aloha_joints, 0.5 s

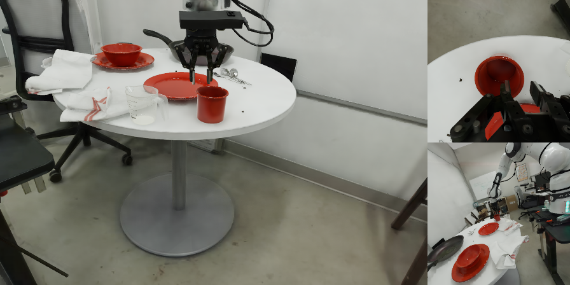R joints -47 39 15 -105 -17 146 -69, 551 -348 117, 3 -3 -100, -75 66 -5, 36. Camera -1 -801 357, 70 50 -52, 62 -78 7
[-0.821, 0.687, 0.267, -1.839, -0.301, 2.547, -1.212, 0.42]

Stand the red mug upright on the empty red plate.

[-0.835, 0.674, 0.280, -1.868, -0.298, 2.562, -1.230, 0.41]
